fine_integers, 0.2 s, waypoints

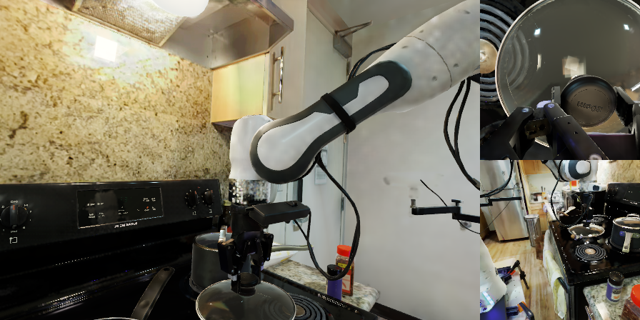R 555 38 98, -2 0 -100, 34 94 -1, 56. Camera 340 505 349, 46 -89 1, -89 -46 5
55531,3819,9821,-5457,-30766,80,5586

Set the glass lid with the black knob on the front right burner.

52607,-707,10341,-7092,-30599,9,1528
